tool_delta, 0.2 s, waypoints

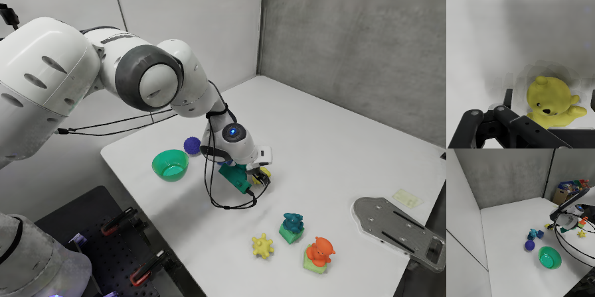R 127 715 592, 30 92 26, -63 -1 78, 86. Camera 737, -1 68 73, 100 2 0

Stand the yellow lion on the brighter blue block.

R498501505501500499501
